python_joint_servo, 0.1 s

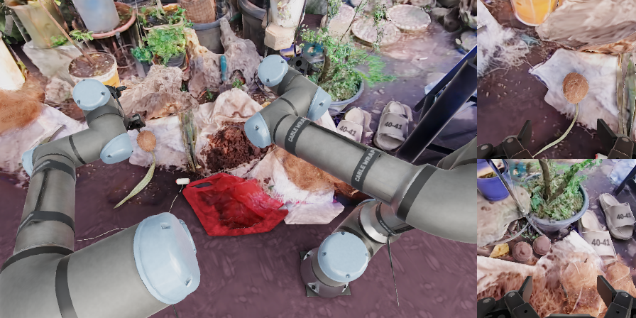R joints -50 -80 -117 -70 54 74, 506 -262 257, 41 -44 -80, -62 -78 11, 88. L joints -65 -68 -131 -48 88 4, 429 341 223, 37 13 -92, 34 -94 0, 87. Camera -176 -25 942, 56 -2 -83, -4 -100 -1
right.servo_j([-0.879, -1.405, -2.035, -1.224, 0.937, 1.299])
right.gripper.move(0.088)
left.servo_j([-1.131, -1.180, -2.287, -0.843, 1.536, 0.076])
left.gripper.move(0.087)

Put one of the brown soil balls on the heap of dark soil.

right.servo_j([-0.830, -1.768, -1.878, -1.297, 0.804, 1.791])
